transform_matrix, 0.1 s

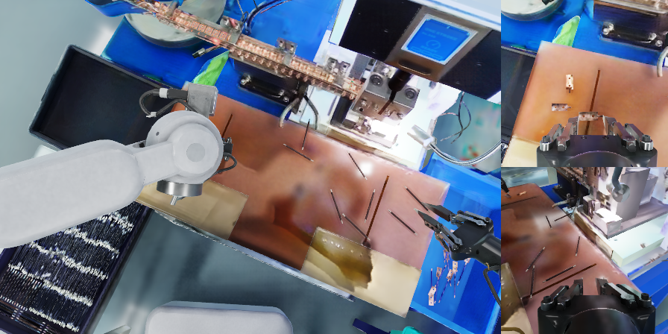R 481 -419 67, 60 48 -64, 64 -77 1, 19. L 593 -3 56, 35 -2 -94, -9 -100 -2, 36. Camera 348 -90 771, 27 1 -96, 5 -100 0
right matrix: 0.487 0.638 0.596 0.481 0.419 -0.770 0.482 -0.419 0.767 0.015 -0.642 0.067; gripper: 0.019
left matrix: 0.934 -0.090 0.345 0.593 -0.090 -0.996 -0.016 -0.003 0.345 -0.016 -0.938 0.056; gripper: 0.036

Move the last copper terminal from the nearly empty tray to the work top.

right matrix: 0.517 0.682 0.518 0.494 0.483 -0.731 0.481 -0.438 0.707 0.002 -0.708 0.032; gripper: 0.018
left matrix: 0.935 -0.091 0.343 0.589 -0.086 -0.996 -0.031 -0.030 0.344 -0.001 -0.939 0.028; gripper: 0.031
